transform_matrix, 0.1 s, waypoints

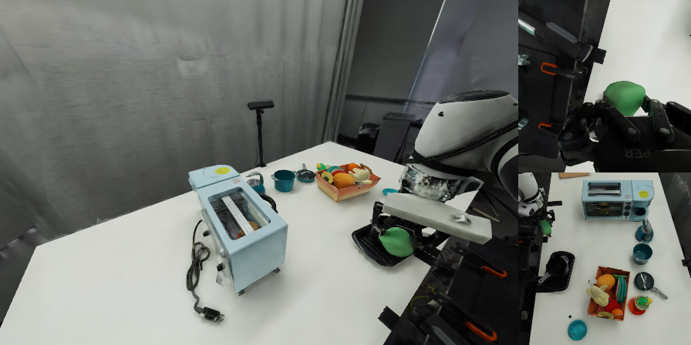R 322 116 197, -2 0 -100, 96 29 -2, 59. Camera 284 561 587, 70 -50 -51, -59 -81 -2
matrix: -0.288 0.957 -0.019 0.322 0.958 0.288 -0.001 0.116 0.004 -0.019 -1.000 0.197; gripper: 0.059

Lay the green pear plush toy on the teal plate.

matrix: -0.386 0.923 0.005 0.331 0.923 0.386 0.000 0.046 -0.002 0.005 -1.000 0.198; gripper: 0.019
